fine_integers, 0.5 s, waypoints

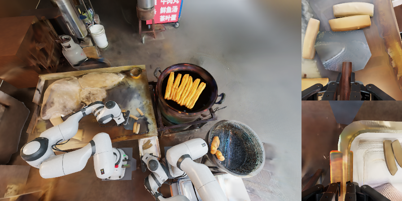R -21 -43 25, 13 2 -99, 98 12 13, 11. L 303 224 173, -4 -6 -100, -97 25 3, 20. Camera -80 -31 1335, 46 -1 -89, -3 -100 0
-2088,-4264,2493,20203,22872,1537,1150,30322,22384,17342,18888,-24248,265,1987

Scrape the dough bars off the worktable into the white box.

-2102,-4265,2481,20213,22884,1521,0,32341,14446,16983,14008,-26704,75,29
